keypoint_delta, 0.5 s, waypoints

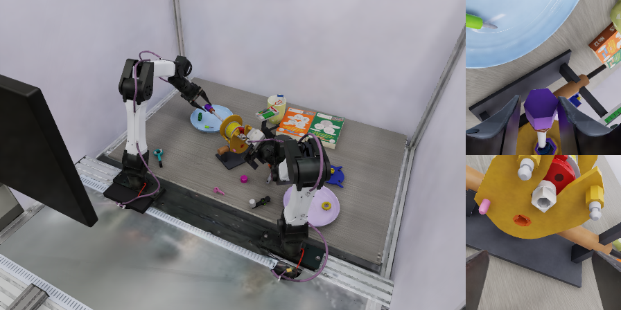R 77 873 971, -61 14 78, 62 -53 58, 86. L -116 881 1242, 59 80 16, 67 -58 47, 27. Camera 1006, 0 69 73, 100 0 0

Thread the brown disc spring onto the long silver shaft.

R500500500497502497503498503 L501491499482514494518483520
